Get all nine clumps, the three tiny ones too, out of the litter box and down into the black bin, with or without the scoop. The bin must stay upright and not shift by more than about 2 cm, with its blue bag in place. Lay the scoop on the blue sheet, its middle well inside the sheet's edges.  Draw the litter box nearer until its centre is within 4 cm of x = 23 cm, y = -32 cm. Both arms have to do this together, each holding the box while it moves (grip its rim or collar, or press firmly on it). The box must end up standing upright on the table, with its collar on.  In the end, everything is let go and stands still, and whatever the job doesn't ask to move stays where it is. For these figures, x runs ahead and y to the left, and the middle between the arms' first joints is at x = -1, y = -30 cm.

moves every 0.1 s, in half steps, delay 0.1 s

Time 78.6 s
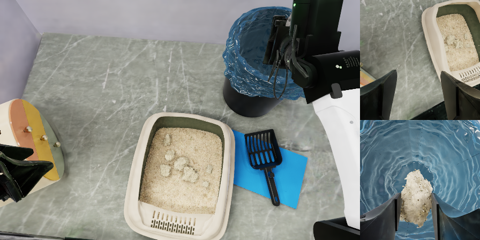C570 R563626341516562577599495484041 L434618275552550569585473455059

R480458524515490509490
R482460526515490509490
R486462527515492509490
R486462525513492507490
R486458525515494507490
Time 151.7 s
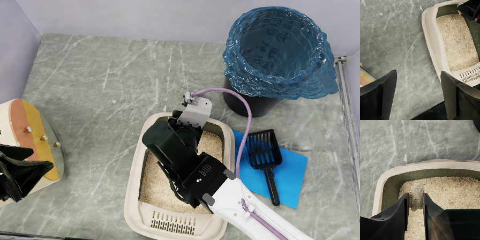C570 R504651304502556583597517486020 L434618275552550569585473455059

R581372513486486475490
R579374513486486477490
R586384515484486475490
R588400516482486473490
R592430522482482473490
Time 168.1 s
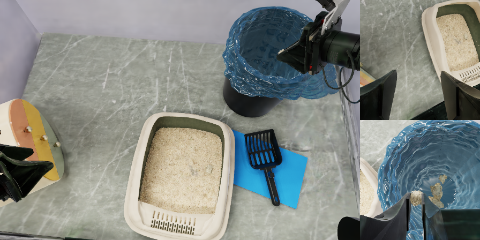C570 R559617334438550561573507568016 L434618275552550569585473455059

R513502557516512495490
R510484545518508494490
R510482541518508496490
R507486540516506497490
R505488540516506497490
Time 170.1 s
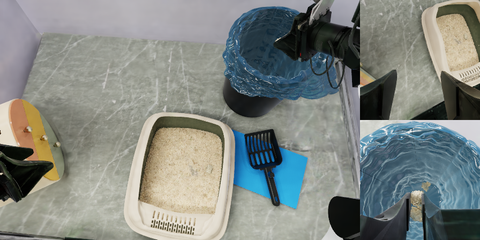C570 R562623347446548569579501562016 L434618275552550569585473455059

R502500496
R502500496
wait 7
R500500496498500500536
R500500496498500500536
R500500496498500500533
hold
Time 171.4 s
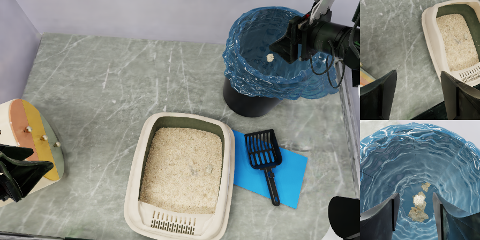C570 R562623347446548569579501562049 L434618275552550569585473455059

hold
hold
hold
R499486486502498500500
R497474470502496500500
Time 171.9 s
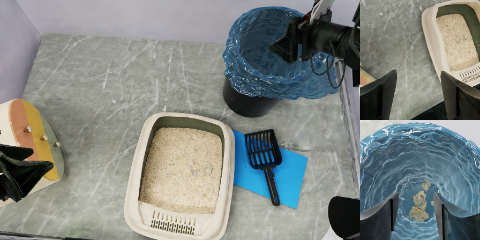C570 R562623347446549568579501562050 L434618275552550569585473455059

R493450440504490502500
R486428411504484504500
R479428399506480503500
R469442402506478503500
R464474413498478498500
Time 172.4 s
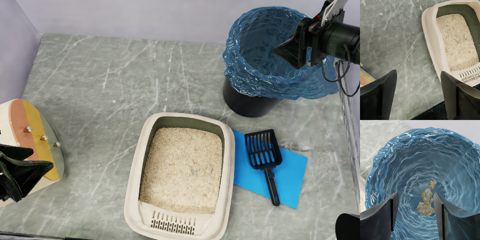C570 R560612336442546568576500565050 L434618275552550569585473455059

R459500423489476493500
R456518430483476487500
R443522427481476486500
R437518427484476483500
R440522429484478481500
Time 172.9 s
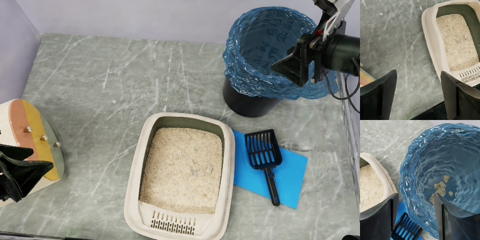C570 R553609323437551559569501572050 L434618275552550569585473455059

R446520428488480481500
R450516430490482481500
R452520430490482481500
R454532430488482479500
R458552433484480475500
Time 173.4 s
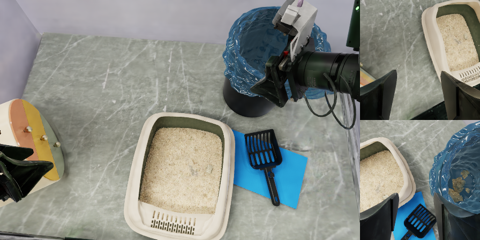C570 R541610312436560548561501580050 L434618275552550569585473455059

R462568437481480470500
R469576440481480464500
R473580442480480458500
R479582444480480456500
R485588447480480454500
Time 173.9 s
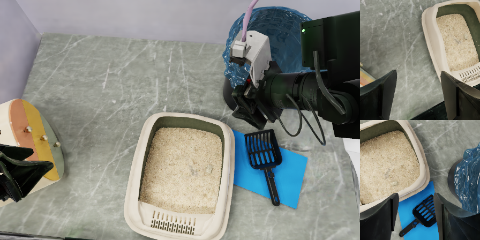C570 R532617301442574536551498586050 L434618275552550569585473455059

R490598453480480452500
R494608456478480452500
R494610458476480452500
R495612460476480452500
R495614464476480450500
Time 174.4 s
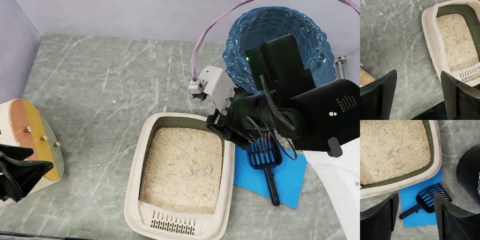C570 R527628292458587524540494591050 L434618275552550569585473455059

R495616462476480450500
R497614464476478450500
R501612464476478450500
R503612466475478448500
R507612465475478448500
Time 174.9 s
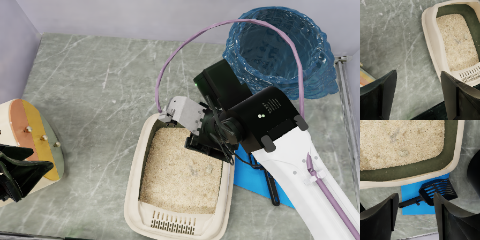C570 R523642287478597512529494596050 L434618275552550569585473455059

R509612465478480454500
R511612465480484460500
R514608471485488469500
R506608479490492481500
R503608486493494487500
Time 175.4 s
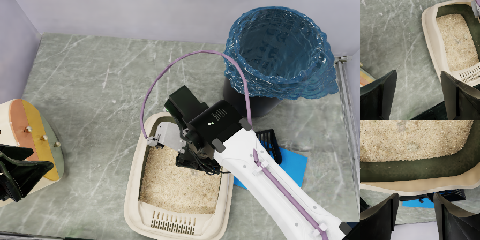C570 R522658281497600502520499598050 L434618275552550569585473455059

R499610490495496490500
R497606492497496494500
R497608492497496494500
R499604494497498494500
R501596494495498494500
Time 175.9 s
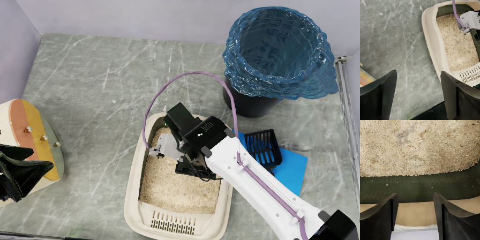C570 R522673280499600501518499598050 L434618275552550569585473455059

R501588494495498494500
R505570490495498492500
R507564487493498493500
R509558485493498493500
R513558483493498491500
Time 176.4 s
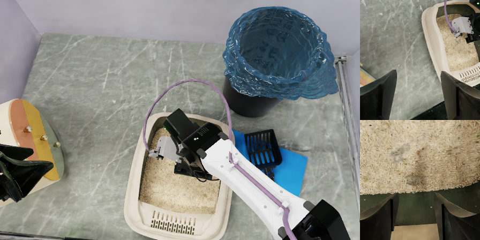C570 R521682281498600503518497598050 L434618275552550569585473455059

R514560479491498491500
R516560479491498489500
R516558479491498491500
R516558479491498491500
R516552479489498489500
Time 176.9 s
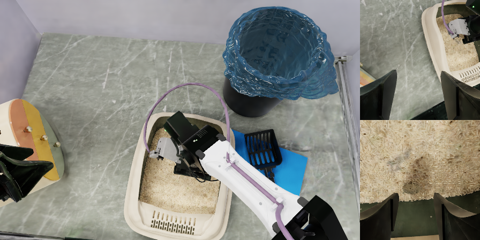C570 R520686282498600504518497598050 L434618275552550569585473455059

R516546479489498489500
R516540479489498489500
R514534479491498491500
R514532479491498491500
R514532479491498491500
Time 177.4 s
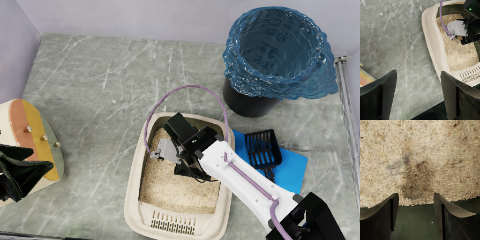C570 R521688281498600503518497598050 L434618275552550569585473455059

R514530479491498491500
R513522483493500493500
R507510491
R504500498
R504500498
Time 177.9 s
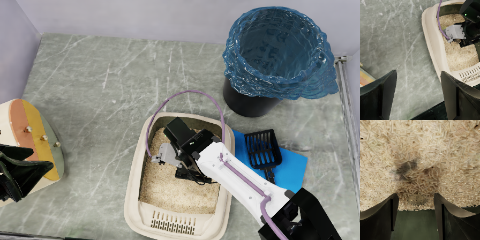C570 R522692279502600500517500599050 L434618275552550569585473455059

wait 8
R502500498500500500460
R502500498500500500460
R502500500500498500460
R496494502500498502478
R496494502500498502478
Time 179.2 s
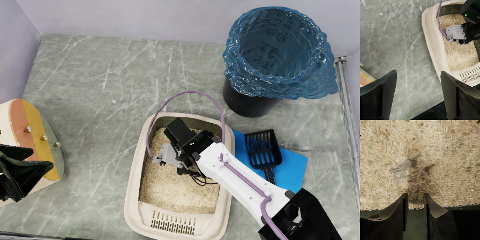C570 R523692279503600500518500598023 L434618275552550569585473455059

R496494500498498502478
R496494502
R494494503
R494494503
R494494505
R494484505
R496472504
R494426505
R495382506
R491340515505500508490
R495316516507502511490
